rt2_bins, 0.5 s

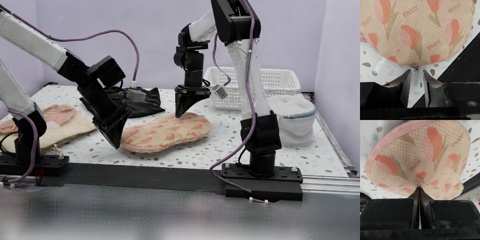R 281 -73 65, -18 4 -98, -91 -38 15, 0. L 112 97 42, 30 -43 -85, -78 -62 4, 24. Camera -948 -181 547, 92 8 -37, 9 -100 1

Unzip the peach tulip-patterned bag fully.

0 128 128 128 128 128 128 255 128 128 127 128 128 127 184
